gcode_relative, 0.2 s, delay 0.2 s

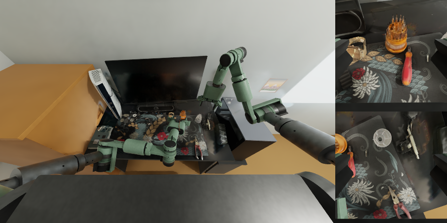R 598 -265 202, 8 -4 -100, -42 -91 0, 75. L 565 -82 122, 83 -23 -51, -26 -97 1, 75. Base. Head 0 49. Camera 106 -1 740, 65 1 -76, 0 -100 -1

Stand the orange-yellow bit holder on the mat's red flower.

T2 G91 G1 X14.6 Y-12.0 Z-19.2 A-0.1 B0.0 C-0.2 S75.4
